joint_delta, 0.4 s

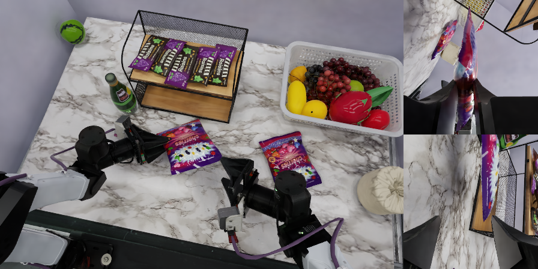R joints 30 75 27 19 -43 -83, 267 -55 127, 23 91 -34, 53 17 83, 69. L joints -11 98 23 55 39 -106, 327 112 107, 61 -75 -27, 52 12 85, 19. Camera 134 -29 779, 32 7 -94, 18 -98 -1

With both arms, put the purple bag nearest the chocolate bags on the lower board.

R490490524508484487501 L500500500500499500481
